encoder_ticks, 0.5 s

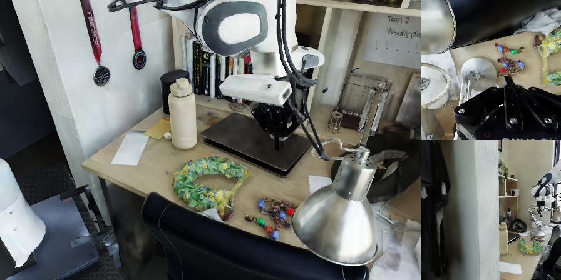R joints -21 12 -7 -107 -9 128 -35, 566 -317 278, 6 -20 -98, -20 96 -21, 0. Camera 124 -683 683, 46 67 -58, 82 -57 0
1814,2188,1974,825,1948,3508,1651,0

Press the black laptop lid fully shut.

1851,2233,1999,824,1962,3538,1720,0
